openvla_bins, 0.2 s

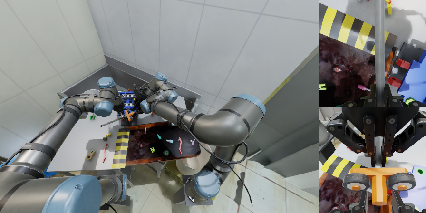R -178 39 874, -63 69 36, -44 -70 56, 38. L -248 73 861, 3 61 79, -43 -70 56, 13. Camera 951, 2 -63 -77

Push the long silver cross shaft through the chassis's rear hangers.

126 130 129 128 128 128 109 128 128 128 128 128 128 0
